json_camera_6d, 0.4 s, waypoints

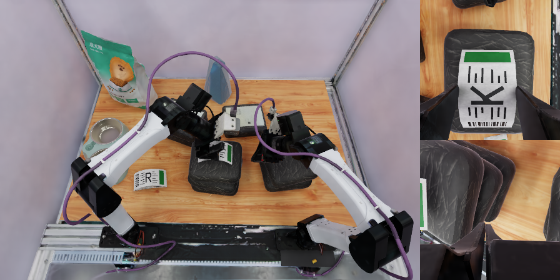R 152 58 854, -50 5 86, 86 12 49, 0. L 25 24 811, 71 41 58, -7 85 -52, 68. Camera 947, -1 -51 -86
{"right": {"position": [0.152, 0.058, 0.854], "rotation": [0.084, -0.991, 0.102, 0.862, 0.124, 0.491], "gripper": 0.000}, "left": {"position": [0.025, 0.024, 0.811], "rotation": [0.705, -0.323, -0.631, -0.074, 0.852, -0.519], "gripper": 0.068}}

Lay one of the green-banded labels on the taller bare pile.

{"right": {"position": [0.152, 0.058, 0.854], "rotation": [0.084, -0.991, 0.102, 0.862, 0.124, 0.491], "gripper": 0.000}, "left": {"position": [0.028, 0.032, 0.823], "rotation": [0.705, -0.319, -0.633, -0.081, 0.850, -0.520], "gripper": 0.050}}
